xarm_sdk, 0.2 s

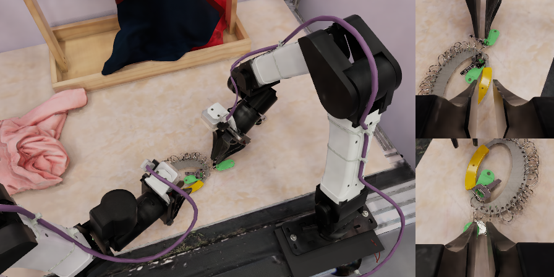R 228 -122 34, -34 80 -49, 93 37 -3, 13. L 166 -26 58, 49 -84 -24, -87 -50 0, 20. Camera -118 3 724, 50 -15 -85, -30 -95 -1
right.set_servo_cartesian([228.1, -122.0, 33.9, -177.1, -60.4, 109.4])
right.set_gripper_position(126)
left.set_servo_cartesian([166.4, -25.8, 58.2, -178.8, -76.0, -61.2])
left.set_gripper_position(191)

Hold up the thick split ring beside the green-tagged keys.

right.set_servo_cartesian([234.7, -116.8, 32.6, -181.6, -60.6, 112.9])
right.set_gripper_position(122)
left.set_servo_cartesian([166.4, -25.7, 58.0, -178.8, -76.0, -61.2])
left.set_gripper_position(186)
